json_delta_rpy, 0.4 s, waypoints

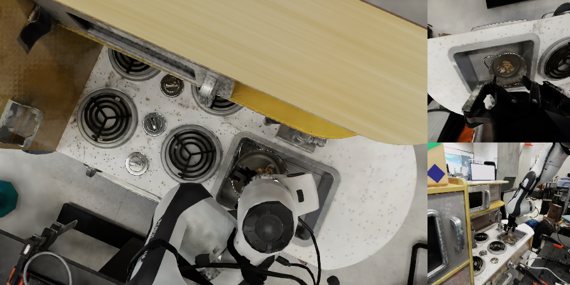R 635 -199 43, 14 -3 -99, 12 99 -1, 73. Camera 637 -85 942, 3 2 -100, 44 -90 0

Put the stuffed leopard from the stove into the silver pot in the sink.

{"arm": {"position": {"x": -45.6, "y": 2.9, "z": 77.9}, "rotation": {"roll": 0.5, "pitch": 1.4, "yaw": 0.0}, "grip": 1.00}}
